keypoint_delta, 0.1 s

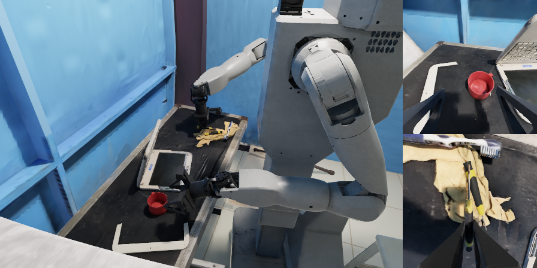R 14 767 1191, 14 99 -3, -14 -1 -99, 14. L -112 714 653, -91 40 11, 12 0 99, 89. Camera 824, 0 56 83, 100 0 0

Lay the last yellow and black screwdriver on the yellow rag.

R514501509494500493504501520
